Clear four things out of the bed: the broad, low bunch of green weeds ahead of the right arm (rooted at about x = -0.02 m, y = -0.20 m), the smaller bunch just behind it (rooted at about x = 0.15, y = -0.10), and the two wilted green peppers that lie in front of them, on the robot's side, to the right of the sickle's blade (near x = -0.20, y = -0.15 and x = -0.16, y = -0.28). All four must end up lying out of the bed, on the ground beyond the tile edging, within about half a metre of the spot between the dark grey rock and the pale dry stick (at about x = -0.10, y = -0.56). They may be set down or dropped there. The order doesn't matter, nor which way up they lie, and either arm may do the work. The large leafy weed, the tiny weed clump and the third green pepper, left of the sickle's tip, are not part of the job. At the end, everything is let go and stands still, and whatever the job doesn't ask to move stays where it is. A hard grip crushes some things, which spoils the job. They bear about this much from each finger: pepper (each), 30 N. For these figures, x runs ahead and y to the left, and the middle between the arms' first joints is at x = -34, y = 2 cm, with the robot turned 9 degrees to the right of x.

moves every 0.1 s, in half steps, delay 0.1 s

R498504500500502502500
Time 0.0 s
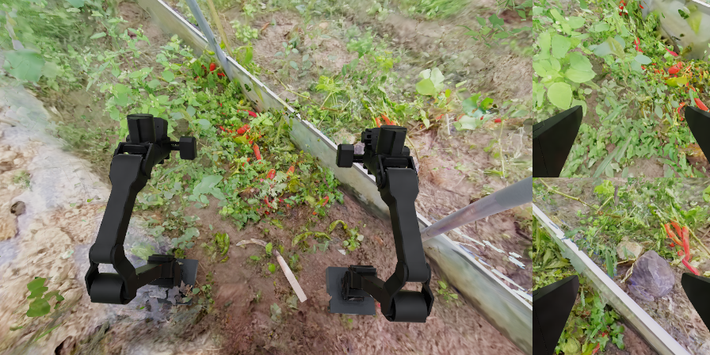C562 R569678369503564577600500496086 L427678377506565576600499493086

R490514497497506510500
R479524494494514521500
R471532492492522529500
R469538489493526531500
R467540487491526533500
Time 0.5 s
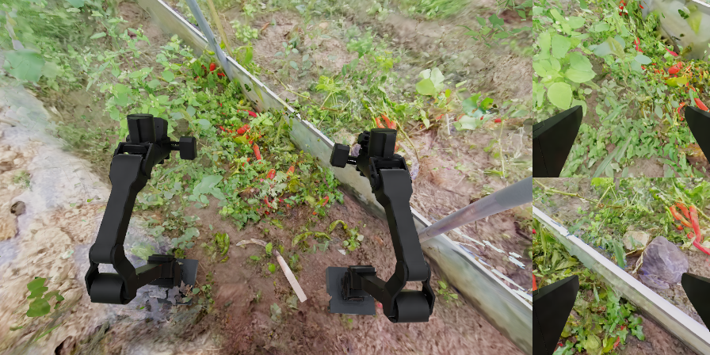C562 R564683368502567574598514484086 L427678377506565576600499493086

R469538487491526531500
R473534486492526527500
R479528488494522521500
R487518491497512512500
R496506496500504504500
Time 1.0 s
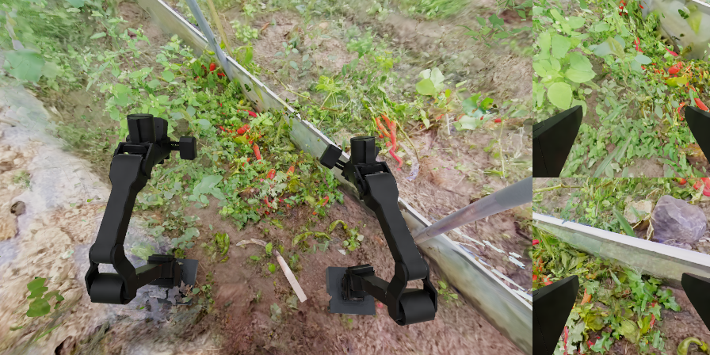C562 R558691365502572569587533463086 L427678377506565576600499493086

hold
hold
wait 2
R498512498496502502500
R495550488488506505500
R494596472479512508500
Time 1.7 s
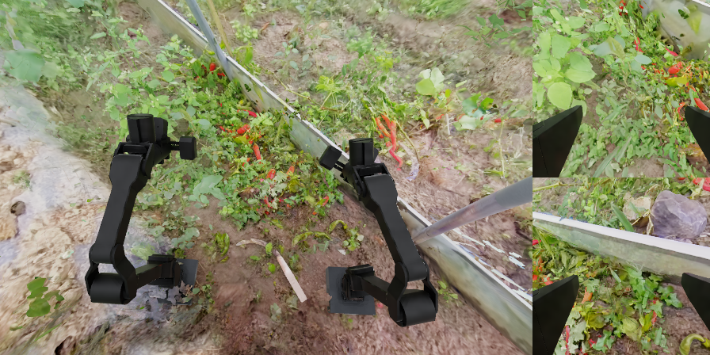C562 R557692364502572569586534462086 L427678377506565576600499493086

R492634453471516509500
R496654434466520507500
R501658418466524505500
R506648409468524503500
R512626411472522500500
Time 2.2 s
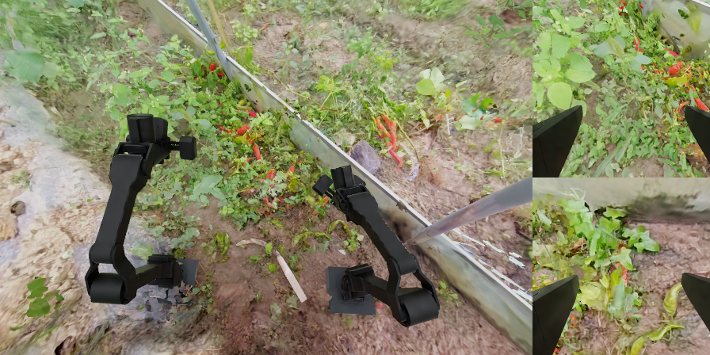C562 R556728348507588546576525440086 L427678377506565576600499493086

R513594423480516498500
R510556449488512499500
R504522480496504498500
R502504498
hold
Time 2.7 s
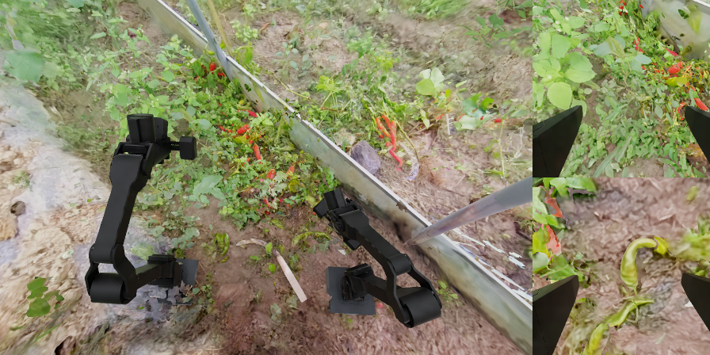C562 R559744334512593534569516429086 L427678377506565576600499493086

hold
hold
R500512504498500502495
R502524504498500502495
R503528506500500500492
R502520504500500500492
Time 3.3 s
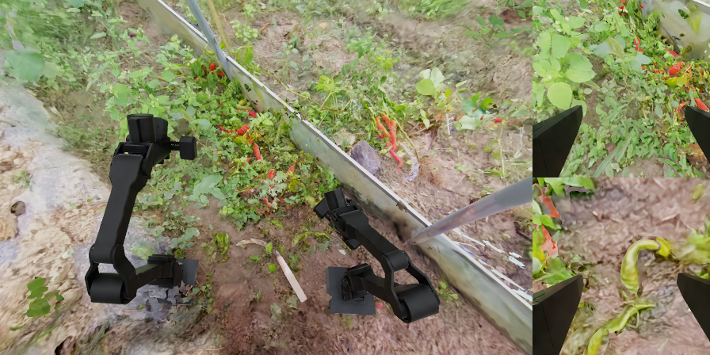C562 R559747335512594533569517429078 L427678377506565576600499493086

R503520506500500500492
R503524508500500500492
R503526510500500500492
R503522508498498500492
R503516506500498500495
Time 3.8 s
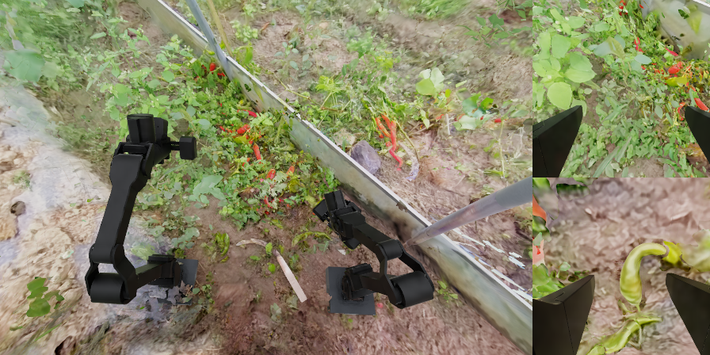C562 R560752336512593534569517429059 L427678377506565576600499493086

R502512504500500500492
R500510504500502500492
R500508504500500500492
R500504502500500500492
R502502500500500500492
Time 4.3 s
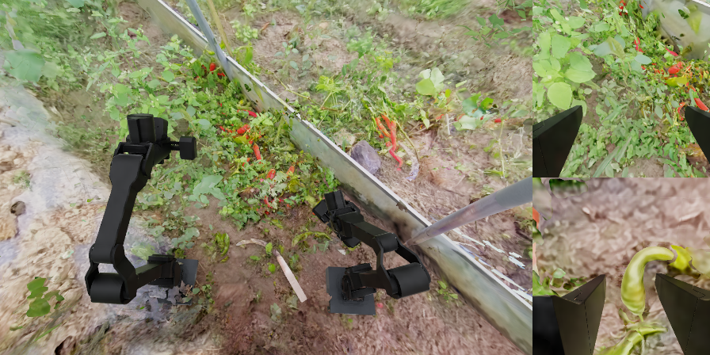C562 R560755338512593534569517430038 L427678377506565576600499493086

R502502498498500498492
R500500500500500500492
R498500500500500500492
R500500500500500500492
R500500500500500500492
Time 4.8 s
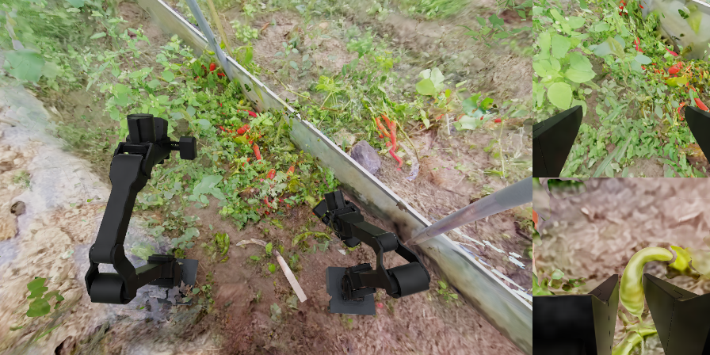C562 R560755338512593533569516430018 L427678377506565576600499493086

R500500500500500500494
hold
hold
hold
R500488496
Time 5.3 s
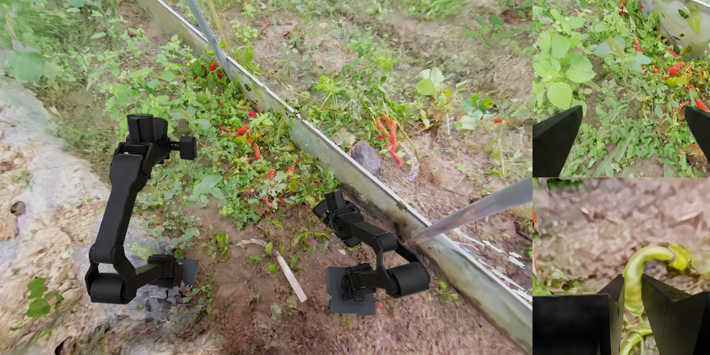C562 R560755337512594533569516429011 L427678377506565576600499493086

R497478490
R495472490
R497472490
R497472490
R497474488
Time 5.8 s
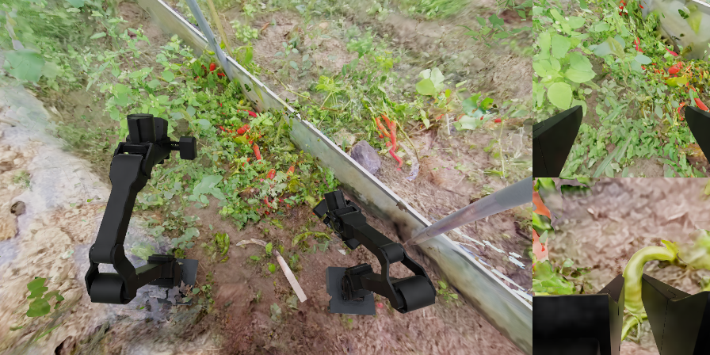C562 R560750335512594533569516430011 L427678377506565576600499493086

R497476492
R498486496
R498496500
hold
hold
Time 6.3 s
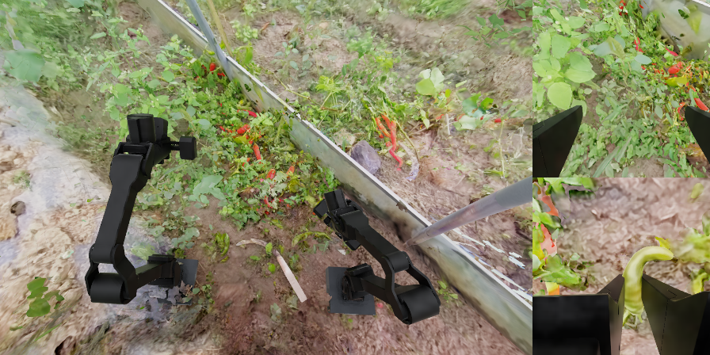C562 R559746334512593533569516430011 L427678377506565576600499493086

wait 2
R500494504
R500476518504500500500
R495450539510498501500
R495424555514498503500
R495400563518498502500
R500382566522498502500
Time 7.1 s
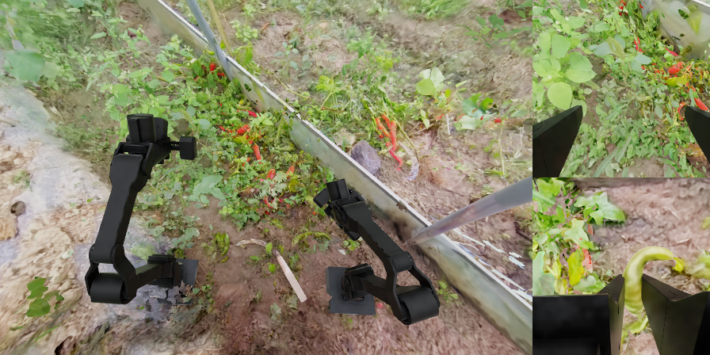C562 R558735343511591540569522431011 L427678377506565576600499493086

R503366562524498500500
R509356553524498500500
R510352543524496500500
R517358529524498498500
R518366517522498498500
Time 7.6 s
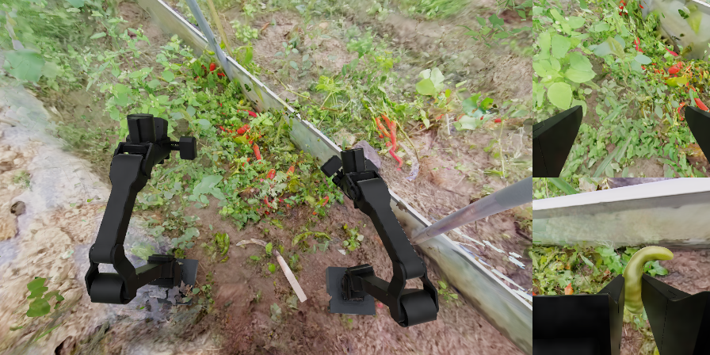C562 R559705356509582556570534438011 L427678377506565576600499493086

R517380507520498498500
R516400499518500498500
R510426495514500499500
R508454495508500499500
R504482498
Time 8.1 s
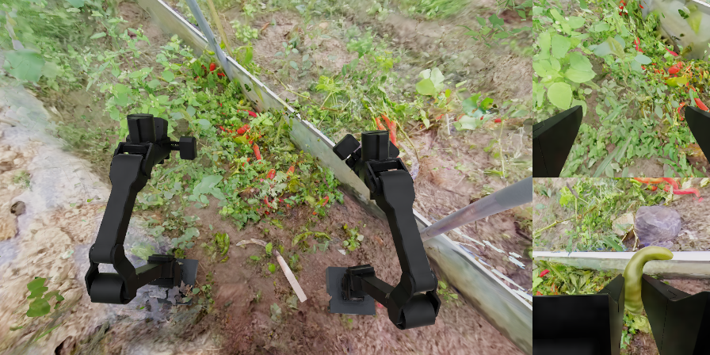C562 R563676359510571569571543445011 L427678377506565576600499493086

R500496500
hold
hold
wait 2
R505504506498500496500
R522516520491502493500
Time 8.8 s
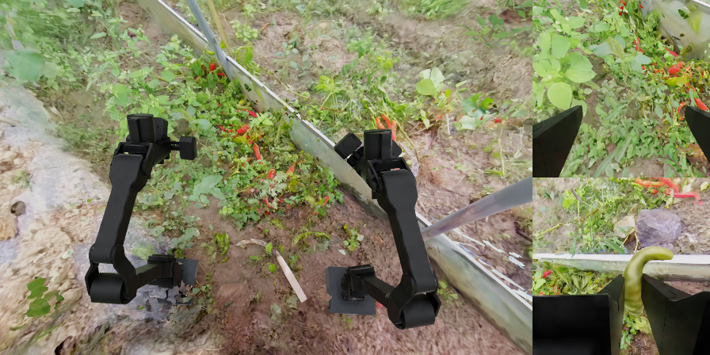C562 R563675359510571570572544445011 L427678377506565576600499493086

R546534540483504487500
R569556556475506484500
R590574560466506483500
R607586557462506483500
R621596548461506487500
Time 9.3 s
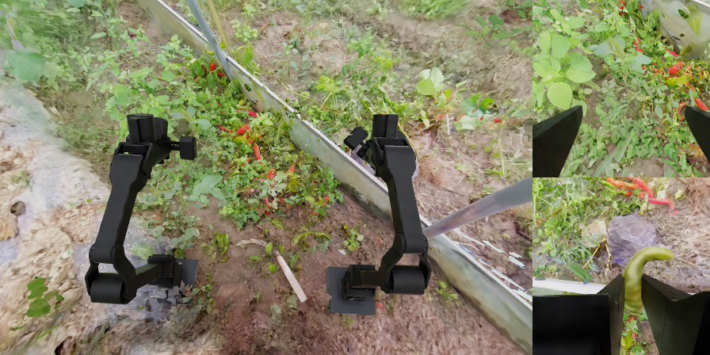C562 R577686369520580556573526437011 L427678377506565576600499493086

R624604535459506492500
R620602520463504495500
R603592507468502499500
R580576499476502502500
R548546496486500503500
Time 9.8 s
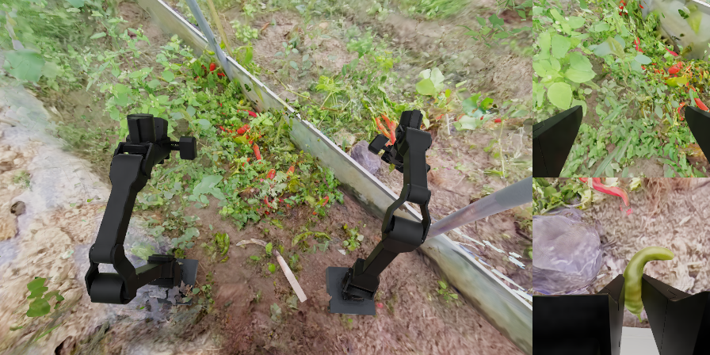C562 R606711375527593526571499430011 L427678377506565576600499493086

R518518498
R504502502
hold
hold
hold
R500500500500500500532
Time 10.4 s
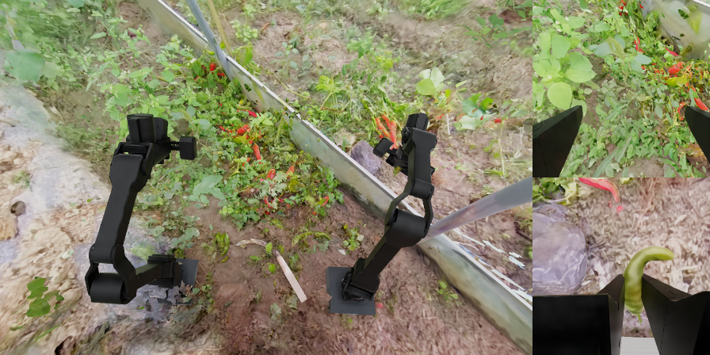C562 R612717375526594521571496430011 L427678377506565576600499493086

R500500500500500500532
R500500500500500500520
hold
hold
hold
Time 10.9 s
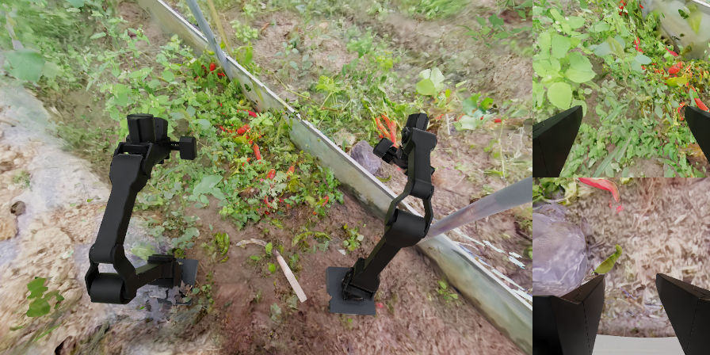C562 R612717375526594521571496430042 L427678377506565576600499493086

hold
hold
hold
hold
hold
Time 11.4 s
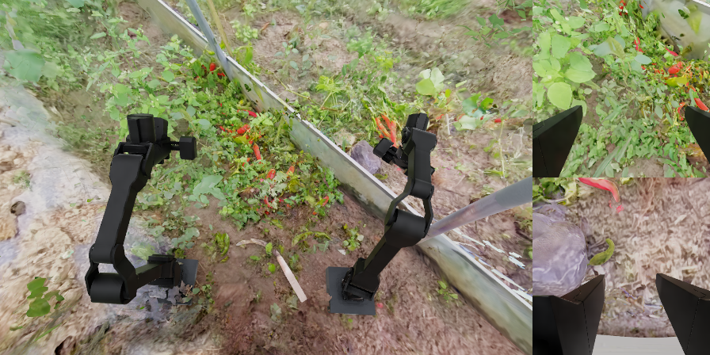C562 R612717375526594521571496430042 L427678377506565576600499493086

hold
R488490501502502500500
R454466504512504501500
R412432502524506504500
R381410492535508509500
R368402480541510514500
R368406465542510518500
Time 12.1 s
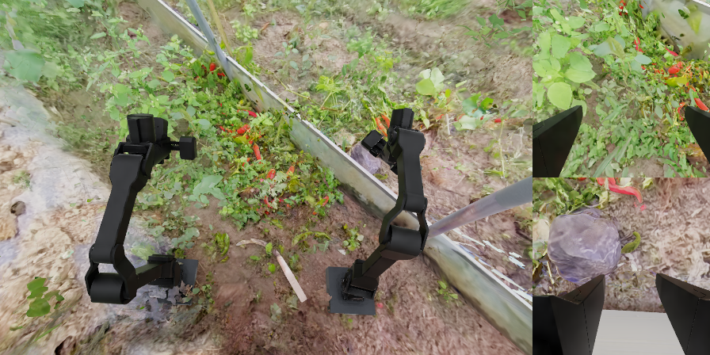C562 R594703374524590536568511427042 L427678377506565576600499493086

R384420456536508521500
R410440458528504520500
R447464471517502515500
R479488486507500505500
R496498496
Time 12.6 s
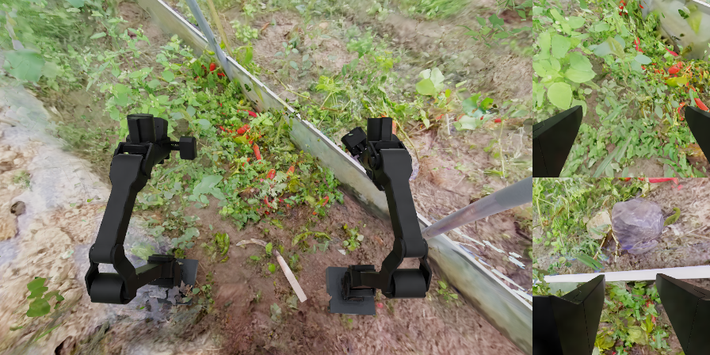C562 R571687367515581556561537430042 L427678377506565576600499493086

hold
hold
hold
R494506499500502502500
R478526498497502506500
R451554494493502513500
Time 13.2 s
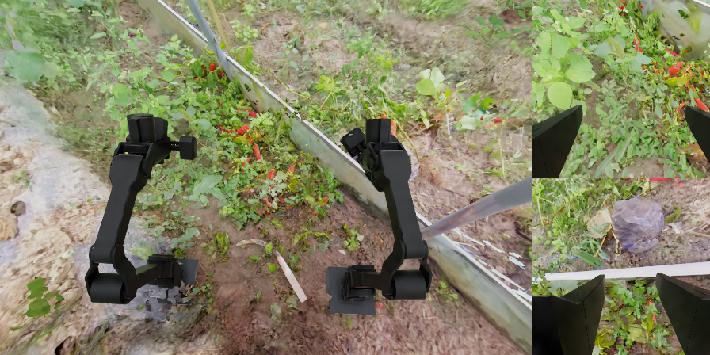C562 R571687366515581556561538430042 L427678377506565576600499493086

R429578488490504519500
R412598478486506521500
R404612462482506522500
R403624444480508522500
R407628426478510520500
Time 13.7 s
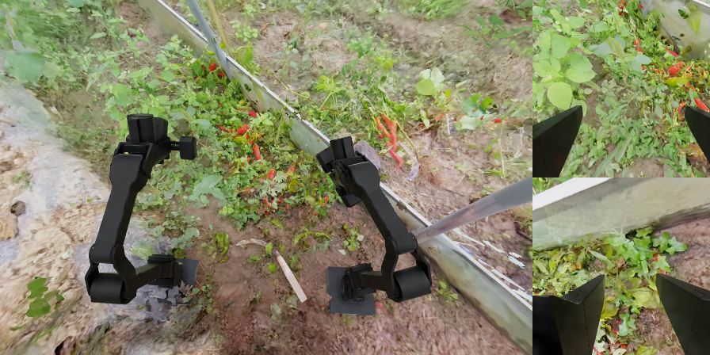C562 R550710360503589546551538423042 L427678377506565576600499493086

R420626409477512516500
R437618401477512510500
R453608400479512508500
R472592406482512506500
R485574419486510503500
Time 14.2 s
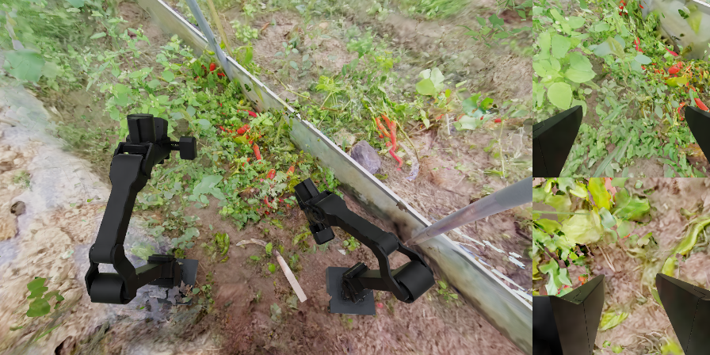C562 R534739336498596528539527412042 L427678377506565576600499493086

R495554438490508501500
R499532462494504501500
R501512484
hold
hold
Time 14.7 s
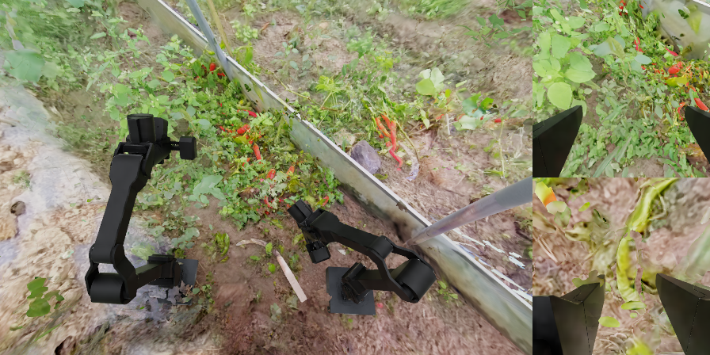C562 R533749325499597523534522409042 L427678377506565576600499493086

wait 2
R500512504500504500500
R503522508500510502500
R503528508500512502500
R503518506500508502500
R501520506
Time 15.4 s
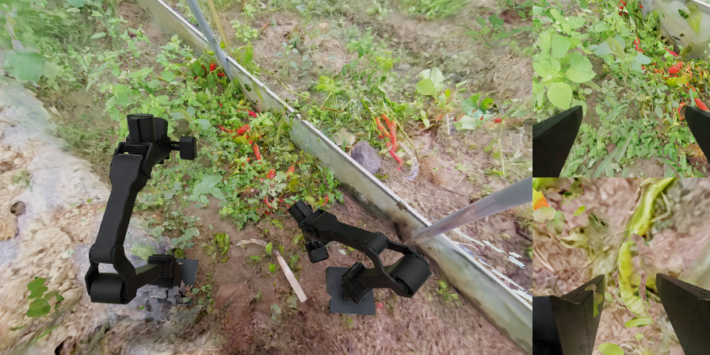C562 R533752326499597523529522407042 L427678377506565576600499493086

R501526506
R501530506
R500520504
R500514502
R500512502
